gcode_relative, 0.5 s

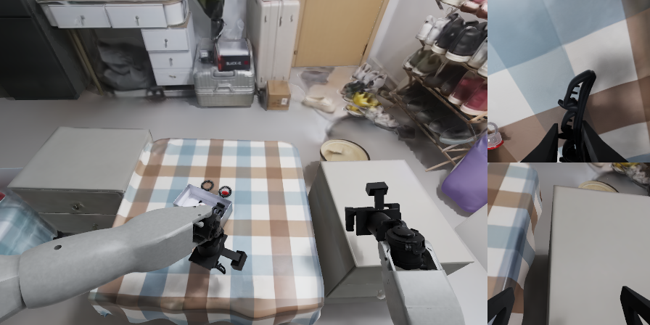R 537 -294 186, 81 -8 -58, 1 -99 15, 89. L 427 145 63, -4 0 -100, -93 37 4, 20. Base. Camera 157 57 783, 68 0 -73, 1 -100 2

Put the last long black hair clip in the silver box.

T1 G91 G1 X0.0 Y0.0 Z0.0 A0.0 B0.0 C0.0 S89.4
T2 G91 G1 X122.3 Y40.7 Z27.2 A0.0 B-0.4 C-22.3 S0.0
